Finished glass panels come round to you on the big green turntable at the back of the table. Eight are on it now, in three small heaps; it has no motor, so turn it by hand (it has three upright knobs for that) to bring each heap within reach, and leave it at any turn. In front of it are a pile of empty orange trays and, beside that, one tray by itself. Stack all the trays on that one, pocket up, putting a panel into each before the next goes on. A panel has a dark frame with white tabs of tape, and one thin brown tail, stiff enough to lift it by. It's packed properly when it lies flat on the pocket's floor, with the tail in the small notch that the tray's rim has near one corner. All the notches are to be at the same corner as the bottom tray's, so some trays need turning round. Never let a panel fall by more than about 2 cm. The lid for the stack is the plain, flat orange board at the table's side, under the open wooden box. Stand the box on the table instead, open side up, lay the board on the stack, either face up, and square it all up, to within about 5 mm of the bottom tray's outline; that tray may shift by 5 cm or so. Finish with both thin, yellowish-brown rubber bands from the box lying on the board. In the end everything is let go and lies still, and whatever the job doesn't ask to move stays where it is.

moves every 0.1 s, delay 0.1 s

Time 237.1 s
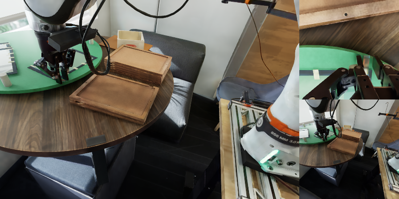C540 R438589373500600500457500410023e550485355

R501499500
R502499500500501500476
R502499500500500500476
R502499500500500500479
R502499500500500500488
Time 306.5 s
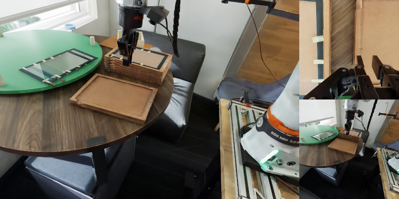C540 R491571384498600491475491404022e593454348

hold
hold
hold
hold
hold
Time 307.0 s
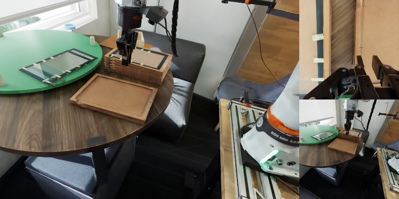C540 R491572384497600491475491404022e592455349

hold
R501508500
R501515500
R501528500
R500538500
R501542500
R502540499
R502528499
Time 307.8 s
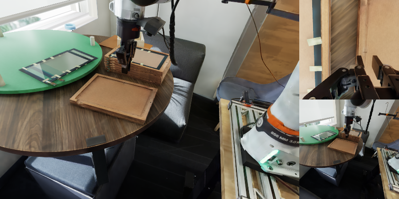C540 R491583384499600491475491404022e587457351

R502520498
R501514498
R502512498
R502513497
R502510495498501502500
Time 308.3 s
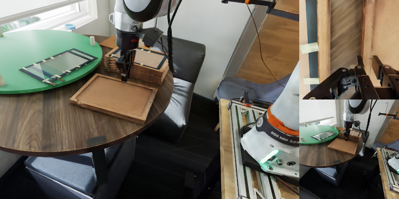C540 R490589385499600491475491404022e583459353

R501508493496501502500
R501505491493501503500
R500503490491501504500
R500502490490500504500
R500501490490500504500
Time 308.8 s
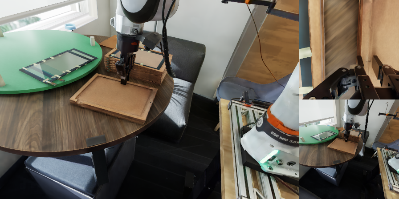C540 R490591383496598483475482405022e582459354

R501502488490500503500
R501502485490500502500
R501502485492500501500
R501502486494500499500
R501502486495500499500
